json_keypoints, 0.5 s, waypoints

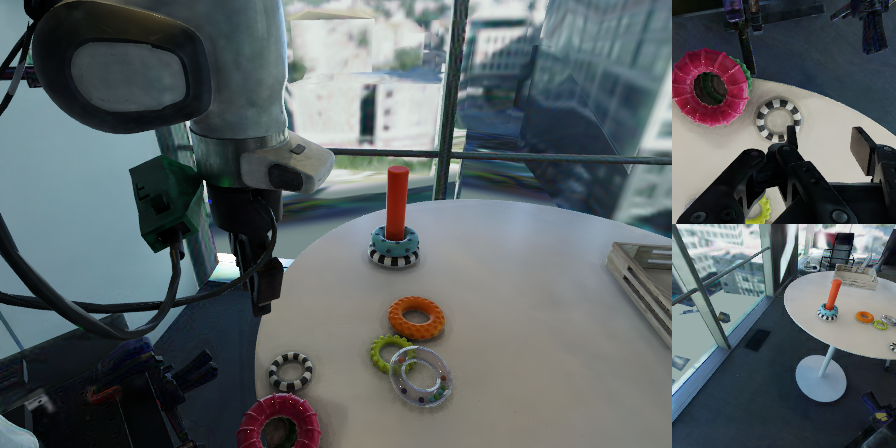R 338 -71 134, -3 10 -99, 17 98 9, 46. Camera 204 -418 428, 53 70 -48, 78 -62 -3
{"arm": {"points": [341.6, -82.6, 253.0, 332.7, -103.2, 130.6, 343.8, -38.5, 136.6]}}

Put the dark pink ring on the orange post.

{"arm": {"points": [315.7, -159.8, 200.4, 301.8, -178.5, 78.1, 312.5, -113.4, 84.9]}}
